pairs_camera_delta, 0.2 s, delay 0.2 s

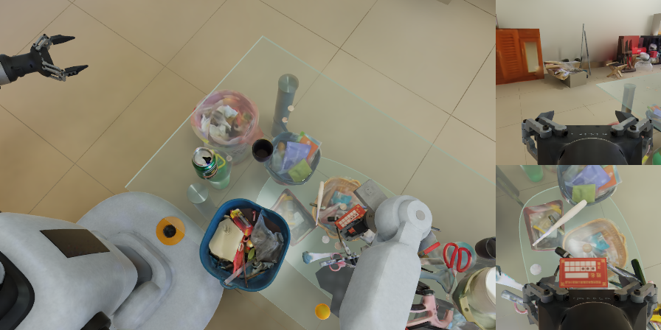R 299 148 947, 2 16 99, 80 -59 8, 102. L -463 -316 965, 85 -36 39, 48 84 -25, 102. Camera 1001, 0 -28 -96

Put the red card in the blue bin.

R: position x=-4 y=+8 z=+26 rotation rx=-0.2 ry=+1.6 rz=-1.0
